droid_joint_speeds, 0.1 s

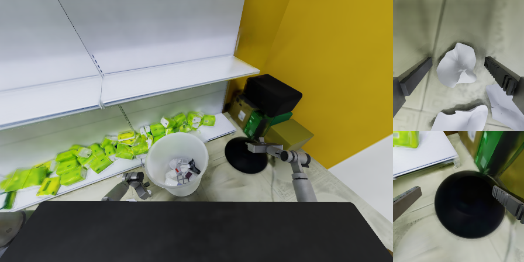R joints 112 -77 -86 -76 17 53 -9, 650 -393 325, 73 1 -69, 2 -100 1, 92. L joints -100 -99 82 -43 7 51 50, 419 362 22, 3 -9 -100, -75 -67 3, 69. Torso joints 178. Base. Camera 144 1 1023, 66 0 -75, 0 -100 0

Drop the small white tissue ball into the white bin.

[0.00, 0.00, 0.00, 0.00, 0.00, 0.00, 0.00, 0.00, -0.02, 0.01, 0.00, 0.05, 0.00, -0.04, 0.00, 0.24, 0.000, 0.000, 0.000, 0.00]
